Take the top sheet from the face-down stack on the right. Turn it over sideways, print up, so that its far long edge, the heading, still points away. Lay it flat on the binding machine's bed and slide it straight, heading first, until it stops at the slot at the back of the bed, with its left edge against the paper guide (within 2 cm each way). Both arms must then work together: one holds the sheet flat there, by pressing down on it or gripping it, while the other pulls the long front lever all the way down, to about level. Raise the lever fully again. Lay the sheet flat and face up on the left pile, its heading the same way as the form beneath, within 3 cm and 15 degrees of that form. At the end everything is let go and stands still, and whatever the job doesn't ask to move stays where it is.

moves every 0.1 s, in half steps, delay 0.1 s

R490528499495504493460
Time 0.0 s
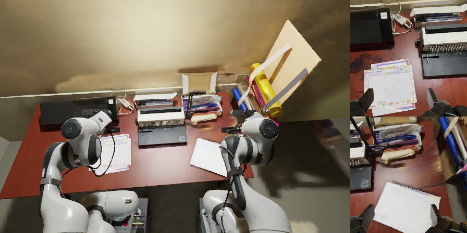C556 R586711368499588548600502499089e569667218 L420710369500588548600501500089e436667219

R480556496489510489460
R470582495484514482460
R478568498487514485460
R484570502486516483472
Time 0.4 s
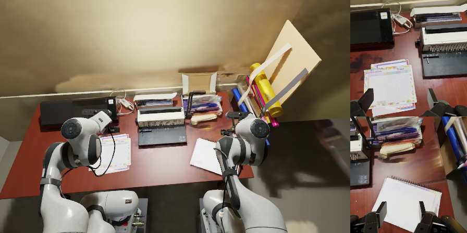C556 R582718366502590543600499497052e567666219 L420710369500588548600501500089e436667219

R488572503486518481478
R486582503484520478492
R491564505488518481500
R489568505488518481500
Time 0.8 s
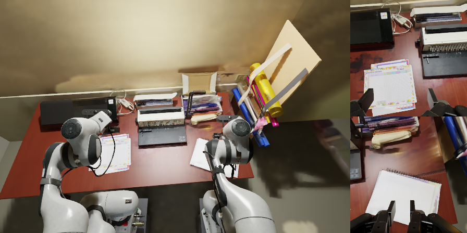C556 R578728365512593535599491491027e564663222 L420710369500588548600501500089e436667219

R489572505486518481500
R484582504484518478500
R489564505488514483500
R487568507488514483500
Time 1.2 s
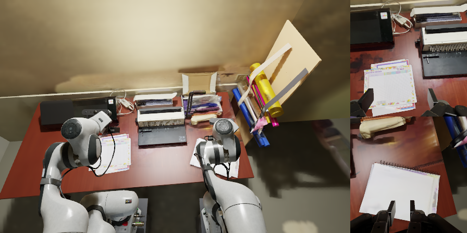C556 R574739365522594527597482485027e560658228 L420710369500588548600501500089e436667219

R485572507488516481500
R479582506486518479500
R485564507488514483500
R481568508488514483500
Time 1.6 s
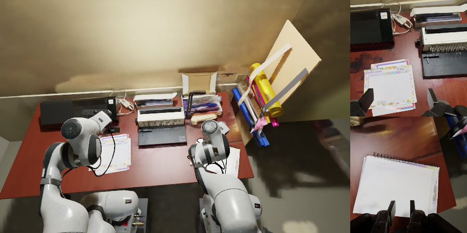C556 R571750363531593518594473481027e557653237 L420710369500588548600501500089e436667219

R479570512486516483500
R473578511484518480500
R476562516487514487500
R470568515485514487500
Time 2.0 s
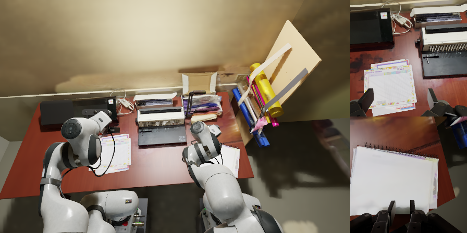C556 R569760362540591509590462477027e553648248 L420710369500588548600501500089e436667219

R470572515485514487500
R465584513483518484500
R469566509487514489500
R465572509483516488500
